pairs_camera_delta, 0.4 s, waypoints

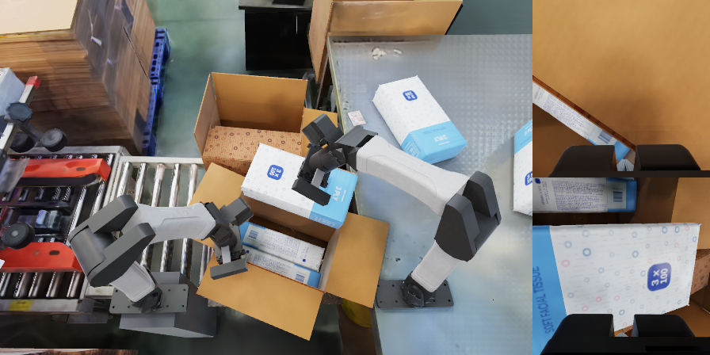R 120 -49 889, -33 24 91, -86 -47 -19, 0. L -97 188 949, 19 55 81, -96 27 5, 0. Camera 1212, 0 -48 -88

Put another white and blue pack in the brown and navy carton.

R: position x=-4 y=+7 z=+18 rotation rx=+0.0 ry=+0.6 rz=-0.3 | L: position x=-2 y=+2 z=+8 rotation rx=+2.0 ry=+0.4 rz=+0.4
